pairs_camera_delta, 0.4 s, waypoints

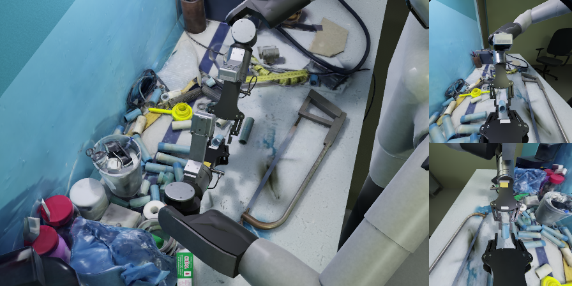R 16 -17 1222, -22 97 1, -96 -22 17, 39. L 5 -1 1191, 27 -47 84, 96 23 -18, 22. Camera 1090, 0 -59 -81

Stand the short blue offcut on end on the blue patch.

R: position x=+21 y=-79 z=+56 rotation rx=+9.1 ry=+7.5 rz=+2.9 grip=-7 | L: position x=-5 y=+138 z=-76 rotation rx=-20.7 ry=-5.9 rz=+1.1 grip=-10
